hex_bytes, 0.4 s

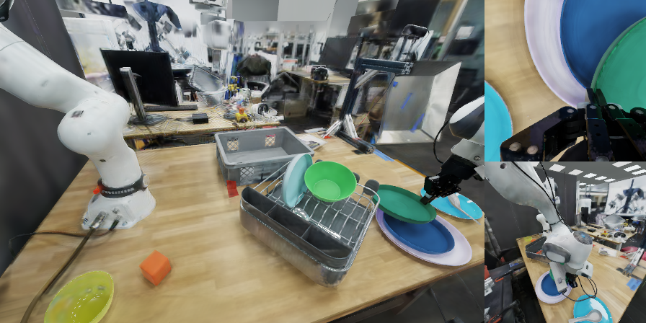R 642 466 486, -29 95 -7, -95 -30 -5, 3. Camera 536, 1 55 84, 100 -2 0

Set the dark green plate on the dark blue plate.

99676C81080D832751FFF
